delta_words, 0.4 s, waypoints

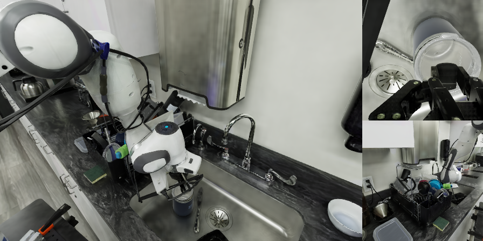R -5 635 527, 14 98 15, -38 -9 92, 30. Camera 618, -1 50 86, 100 3 0

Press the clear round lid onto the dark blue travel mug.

R left 1 down 2 near 4 tipaway 0 close 30
